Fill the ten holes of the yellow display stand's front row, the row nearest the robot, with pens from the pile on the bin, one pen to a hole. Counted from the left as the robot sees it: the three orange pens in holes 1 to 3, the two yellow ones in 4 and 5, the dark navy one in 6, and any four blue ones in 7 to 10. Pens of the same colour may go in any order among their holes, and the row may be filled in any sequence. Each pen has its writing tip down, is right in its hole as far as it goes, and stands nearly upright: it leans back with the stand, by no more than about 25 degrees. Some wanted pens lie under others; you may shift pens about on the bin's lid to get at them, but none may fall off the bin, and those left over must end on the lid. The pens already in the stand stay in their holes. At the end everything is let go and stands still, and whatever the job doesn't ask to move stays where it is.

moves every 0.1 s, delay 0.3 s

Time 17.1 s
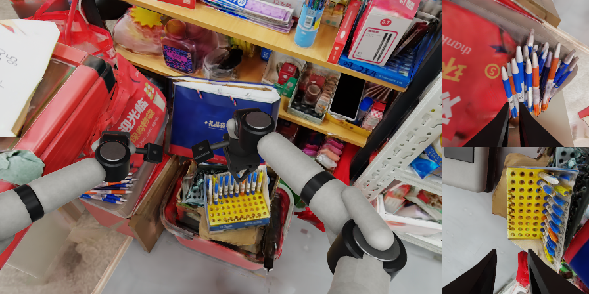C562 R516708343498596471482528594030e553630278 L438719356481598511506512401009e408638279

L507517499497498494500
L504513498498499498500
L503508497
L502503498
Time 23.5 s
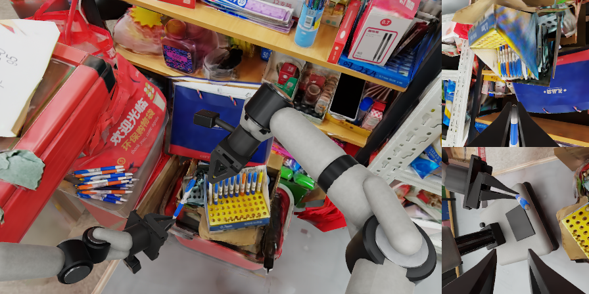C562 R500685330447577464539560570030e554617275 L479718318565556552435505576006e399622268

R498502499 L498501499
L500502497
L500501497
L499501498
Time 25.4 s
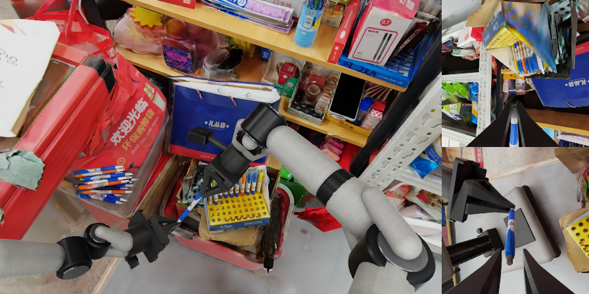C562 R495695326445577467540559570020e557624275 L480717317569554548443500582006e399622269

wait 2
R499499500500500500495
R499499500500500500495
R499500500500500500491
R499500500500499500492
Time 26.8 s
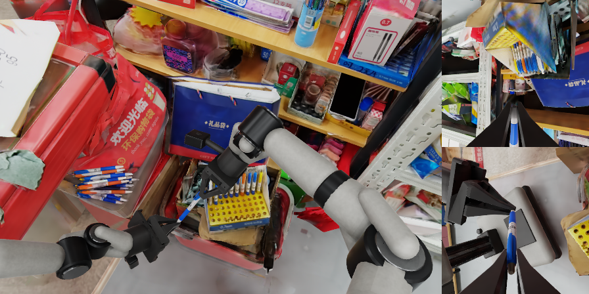C562 R495695325445577467540559570008e557625275 L480717317569554548443500582006e399622269

L500500500500500500514
R501500500 L500500500500500500514
L493495496500500500511
L485489491
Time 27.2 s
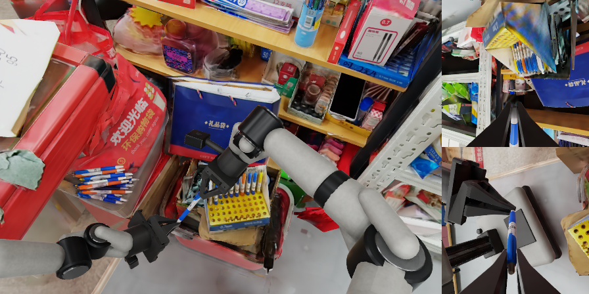C562 R495695325445577467540559570008e557625275 L480717317569554548443500582009e399622268

R507501502501498499500 L479490498496489498500
R512502504502496498500 L479493510492480496500
R518503507503493497500 L479498518487471494500
R521502508503492497500 L478499522485467494500e486506489
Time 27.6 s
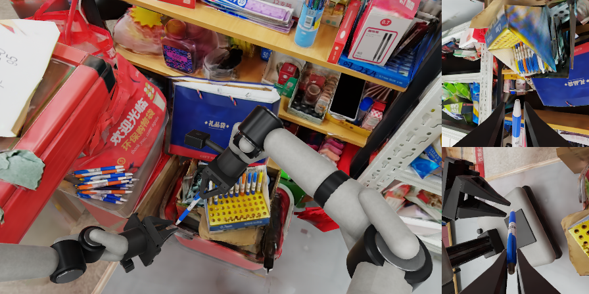C562 R495695325445576466539559570008e557624275 L476715314567556549440502580018e396620266

R527503510504490496500 L477503520484465494500e487508490
R531503511505488495500 L477506517484465493500
R537504513505486494500 L476506517484465493500
R540504514505485494500 L478503519484465493500
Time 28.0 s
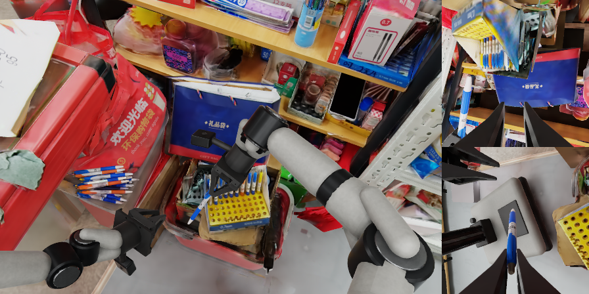C562 R503697328452580463532555577008e557622275 L469713322548560564413520546019e392620262

R543505515506485493500 L478501520484465493500
R541505513506484493500 L478503519484466493500
R541506513505484494500 L478504517484466493500
R542507512505484494500 L479504517484466493500
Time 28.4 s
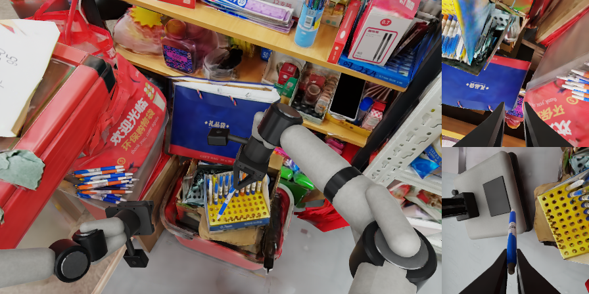C562 R518699333467586461519547586008e556620274 L460714330522572566406534495019e390623261

R539508512505485494500 L482504516484466493500
R534509512505485495500e494499503 L483505516484466493500
R523517509504487495500e492502505 L480507516484466493500
R510523506505488495500 L478507516484466493500
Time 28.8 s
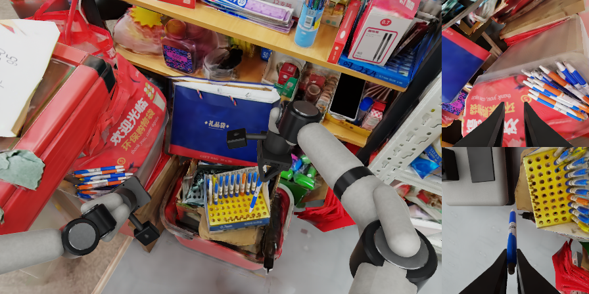C562 R533701338484591462501539592008e556620274 L453714338501583555424536446019e391627264

R494525505504489497500 L481506514484468493500
R492529500503491498500 L485506513485470494500
R494526499502494498500 L489509510488476495500
R498520500501496498500 L492511507490481496500
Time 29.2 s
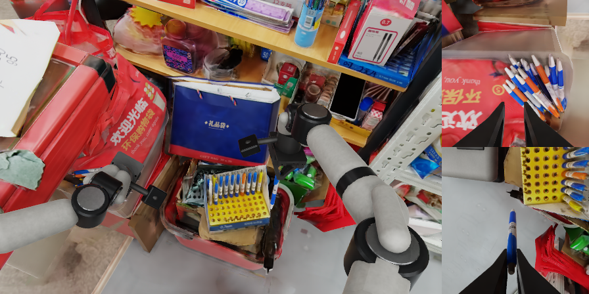C562 R539707341495594465489534593008e554622276 L444714346488593534461527412019e394632269

R497513505502497499500 L492514505490483496500
R497510508e489503506 L492515506491483496500
R498509507e488503507 L494513505493486496500
R497507505 L497512502493489497500
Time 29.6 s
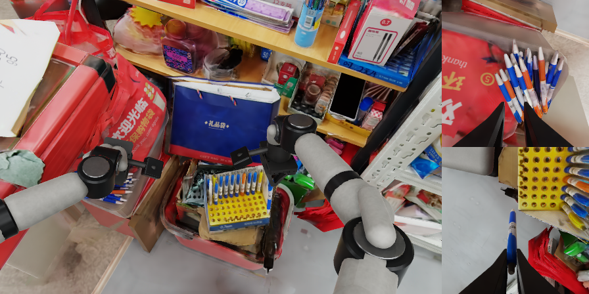C562 R538715341500594466484533593008e552626278 L440716351486597518489517402019e399636274

R497502505 L499508499495494498500
R499501503 L501504498498497499500
R500500502 L501503497
R500500502 L500503497
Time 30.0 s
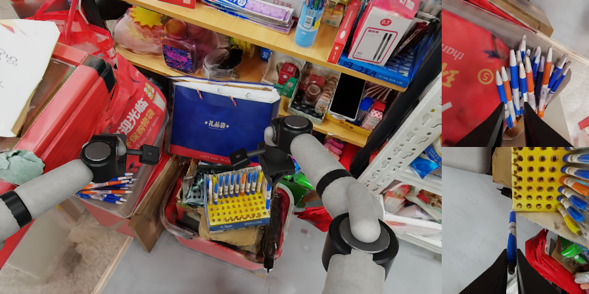C562 R537718342500594466484533593008e549627279 L437720354486599510503511401019e403639276

R500501502 L500503497
L500503497
L500502498
hold
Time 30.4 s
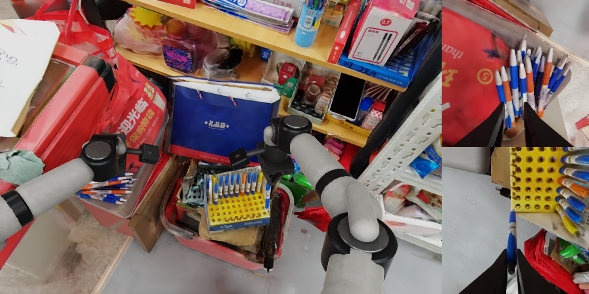C562 R537718343500594467484532593008e549627279 L437720353487599510504510401019e403640276

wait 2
R500502502 L508507502498500498495
R499505504 L516514505498499497495
R499506503 L520521506497499496493
R498507499 L521524505497501496500
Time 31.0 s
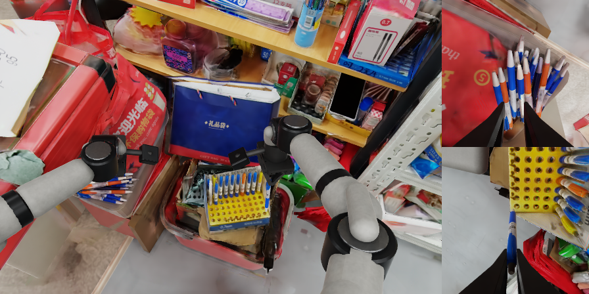C562 R537718344500595468484532593008e548627280 L439722353488599508506509401016e406642277

R499507498 L512520504
R500507498 L504515503
R500505498 L499507504
R500503498 L497502505
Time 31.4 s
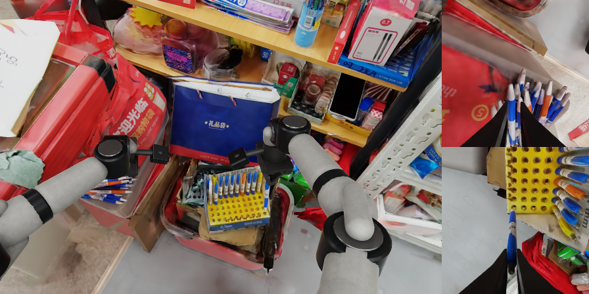C562 R537720344500595468483532593008e548628280 L445729354493600503508504400012e410646279

L498499505
L498498504
L499498504
L498499504
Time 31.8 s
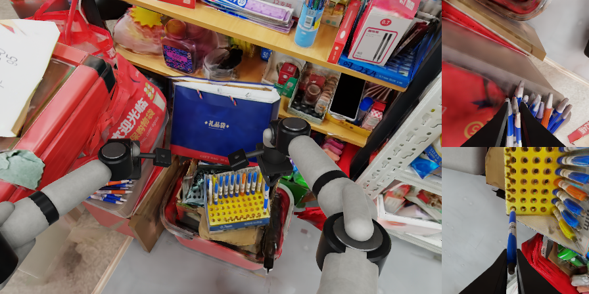C562 R537721344499595468483531593008e548629280 L445731354493600503508504400012e411648279

L499499503
L499499502
hold
hold
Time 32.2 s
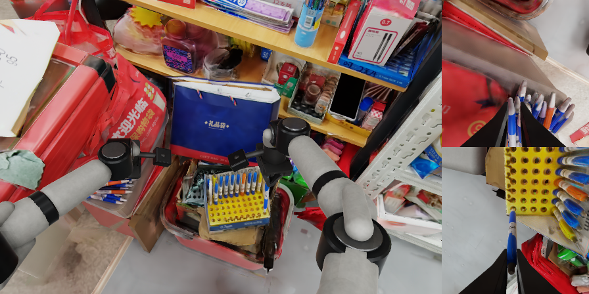C562 R537721344499595468483532593008e548629280 L445731355493600504507505400012e411648280

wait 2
R501503499 L499501501
R502505499 L499503501500500501500
R501509497 L500504501
R501511497 L501505500
R501512496 L502506499
R501512496 L500506498
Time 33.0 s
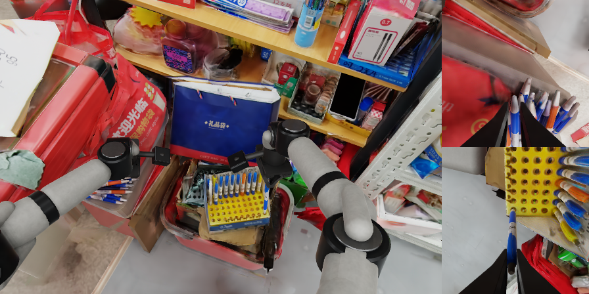C562 R537723343500595468483532593008e548630280 L444732356491600505507505400012e412648280

R501510497 L500505498
R501509498 L500505499
R500505499 L500504499
R500502499 L501503499
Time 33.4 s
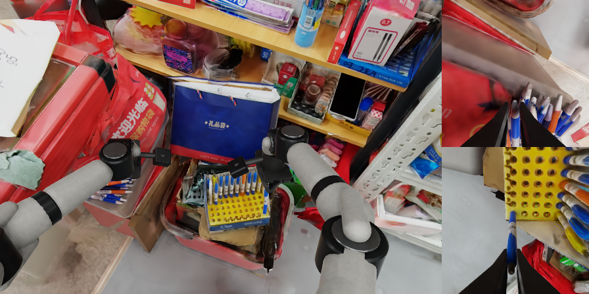C562 R537728341500595468483532593008e548632280 L444733356491600505507505400012e413649280

L501501499
hold
hold
hold
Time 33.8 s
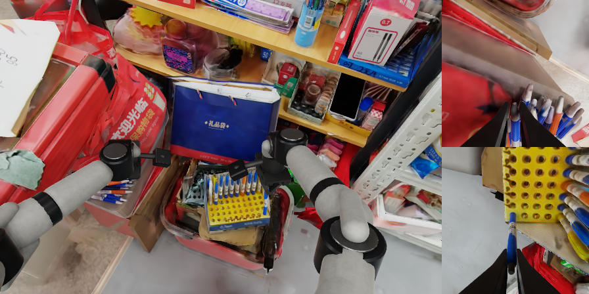C562 R537729341500595468483532593008e548633280 L444734356491600505507505400012e413649280

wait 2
R500503499 L501501499500500500495
R499508497 L500501499500499500495
R499510496 L500501499500499500495
R499512496 L500501500500500500495
R499507498 L500501499500500500495
R499504499 L500500499500500500495
L500501500500500500505
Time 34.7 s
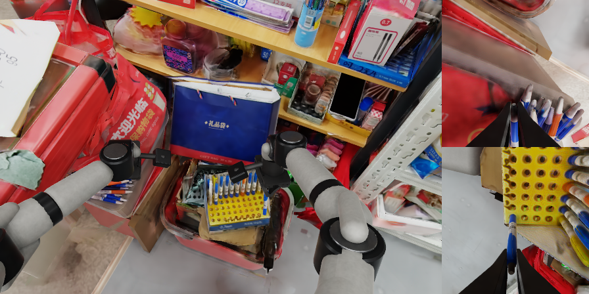C562 R537732340500595468483532593008e548634280 L444734356491600505507505400007e413649280

hold
hold
hold
L500496498
L500492497
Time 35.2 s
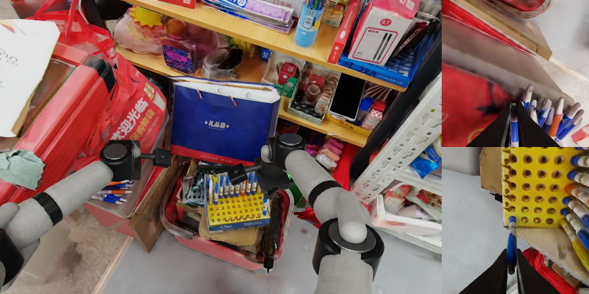C562 R537733340500595468483532593008e548634280 L444734356491600505507505400007e413649280

L499487497
L497484498
L497480498
L498478499
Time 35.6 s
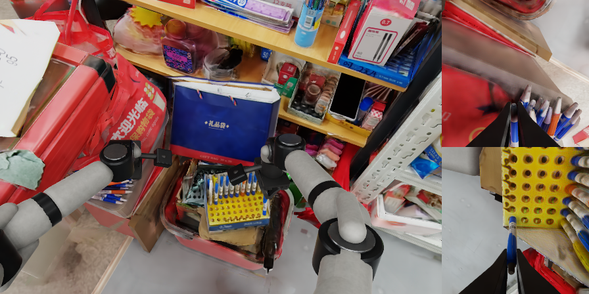C562 R537733340500595468483532593008e548635280 L445732355492600506506506400007e411648279

L498485499
L498492499
L499497498
L499497498
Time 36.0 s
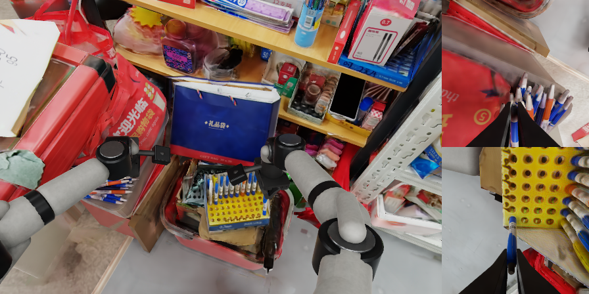C562 R537733340500595468483532593008e548635280 L445727355492599506506507400007e410646279

L500497499
L499497499
L500497500
L499498500
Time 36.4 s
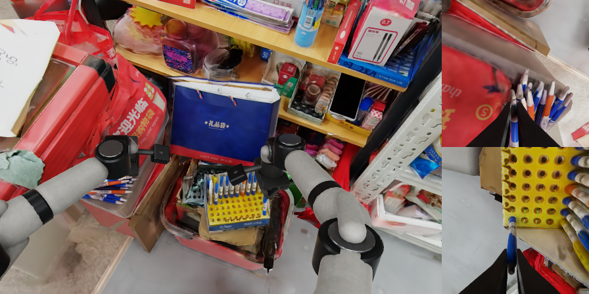C562 R537733340500595468483532593008e548635280 L444727355492599506506506400007e409645279

hold
hold
hold
hold
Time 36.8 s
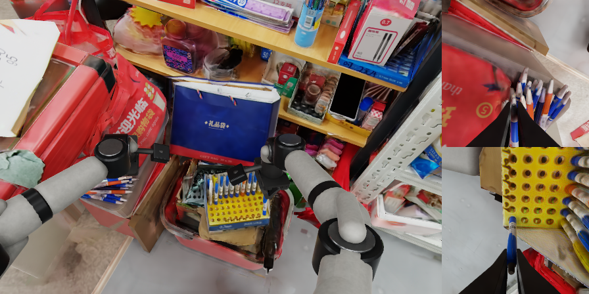C562 R537733340500595468483532593008e548635280 L444726355492600505507506400007e409645279

R500500500500500500522 L506494498502505501500
R500499500500500500522 L512489496505510502500
R500492502500500500515 L519483494509518504500
R501484504 L521479494513524505500
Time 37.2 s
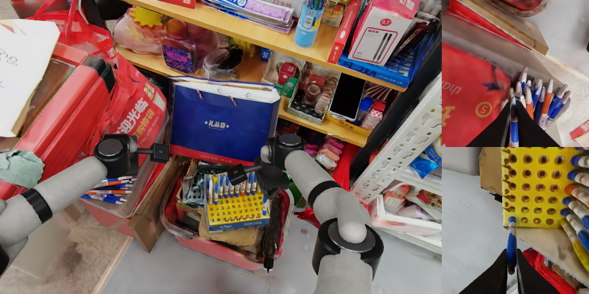C562 R537733340500595468483532593021e548634280 L446725353491599506503506400007e408643278

R500474507 L518484492516530506500
R499466508 L515490490518532506500
R493462504498506502500 L511497486517532507500
R486460499495512504500 L511498485517533506500
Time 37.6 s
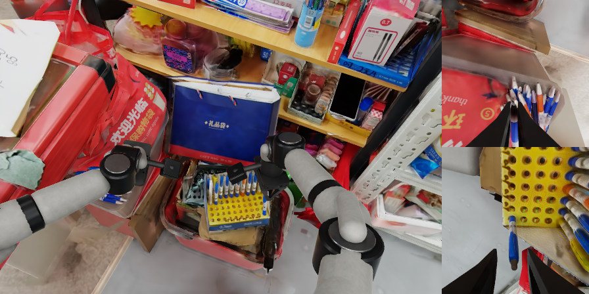C562 R536727341500595468483532593029e548632280 L455719348490596525468521408007e403639275

R477459493493517506500 L514495487518534506500
R471459490492520507500 L514494487518533506500
R467457490492520507500 L516495486517533506500
R467457490492521507500 L517494485517534506500
